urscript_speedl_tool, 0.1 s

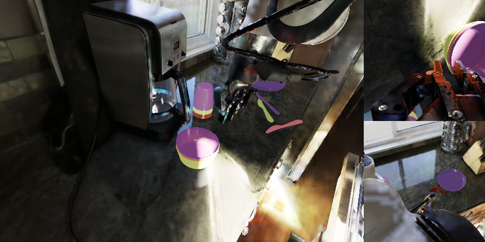R 128 313 429, -20 97 -12, -84 -23 -50, 24. Camera 430, 1 61 79, 100 -2 0

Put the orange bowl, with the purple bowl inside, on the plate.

speedl(in_tool([0.002, 0.009, 0.029, -0.02, 0.03, -0.01]), a=5)
rq_move(184)
